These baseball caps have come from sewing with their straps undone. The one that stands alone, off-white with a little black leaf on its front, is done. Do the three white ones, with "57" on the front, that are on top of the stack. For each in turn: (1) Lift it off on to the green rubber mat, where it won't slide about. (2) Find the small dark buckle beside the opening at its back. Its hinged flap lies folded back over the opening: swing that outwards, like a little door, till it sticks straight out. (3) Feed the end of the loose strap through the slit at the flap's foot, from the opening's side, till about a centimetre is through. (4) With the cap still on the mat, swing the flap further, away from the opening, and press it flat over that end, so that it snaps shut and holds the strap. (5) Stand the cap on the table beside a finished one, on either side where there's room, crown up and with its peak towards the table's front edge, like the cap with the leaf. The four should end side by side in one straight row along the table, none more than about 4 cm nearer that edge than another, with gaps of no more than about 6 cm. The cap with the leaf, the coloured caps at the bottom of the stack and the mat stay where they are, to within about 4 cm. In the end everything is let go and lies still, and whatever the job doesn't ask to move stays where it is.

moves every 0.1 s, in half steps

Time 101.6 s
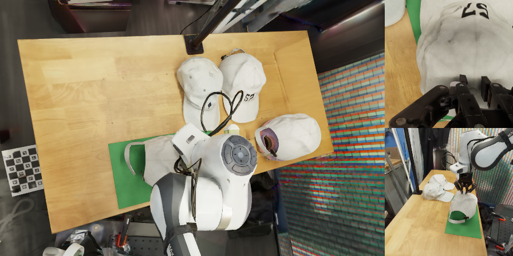C567 R560685250505600498498498400017e546558150

R493574508504504506490
R497560509503504503490
R502544511
R504526512
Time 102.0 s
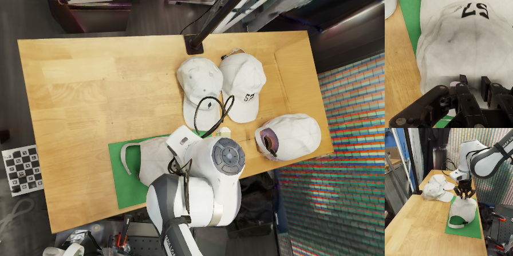C567 R559693250504600498497498400017e549559155

R504512512
R505506510506502500533
R507502511506502500533
R507502511506502500532
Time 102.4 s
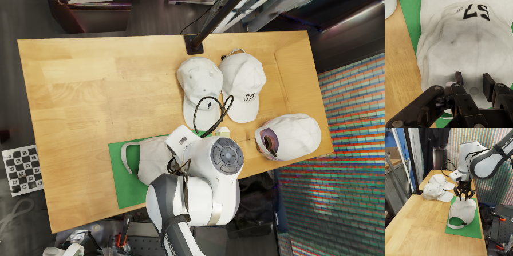C567 R559694250504600498497498400026e549559156

R506504508504502501524
R505504504502502501516
R506504502502500501507
R506504500
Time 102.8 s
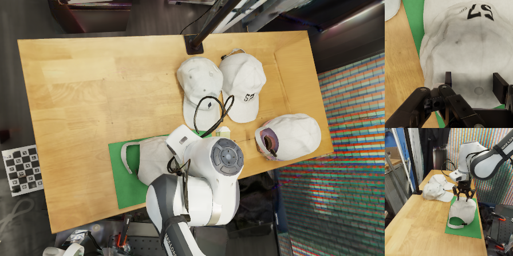C567 R559694251504600500496500400050e549559156

R504502499
hold
hold
hold
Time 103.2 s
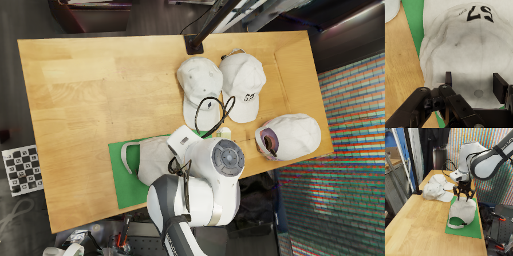C567 R560694251503600500496500400050e549559156

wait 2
R500472500
R500444500
R497418501500500506500
R494396498499500508500
